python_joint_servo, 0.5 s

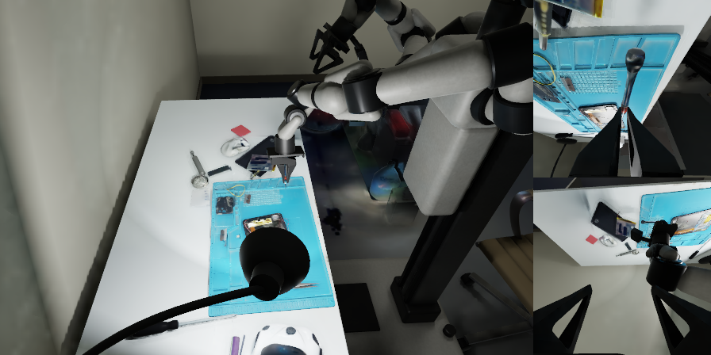R joints 51 81 115 -137 22 -66 -92, 284 -256 353, 58 -1 -81, 3 100 0, 89. L joints -68 -23 -96 -58 33 76 -42, 369 -93 69, -3 29 -96, -100 -5 1, 8. Camera 456 667 762, -3 -74 -67, -100 4 0
right.servo_j([0.893, 1.407, 2.004, -2.389, 0.384, -1.157, -1.600])
right.gripper.move(0.089)
left.servo_j([-1.184, -0.398, -1.671, -1.012, 0.581, 1.328, -0.731])
left.gripper.move(0.008)

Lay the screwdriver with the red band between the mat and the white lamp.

left.servo_j([-1.361, -0.132, -1.785, -1.351, 0.568, 1.141, -0.707])
left.gripper.move(0.000)
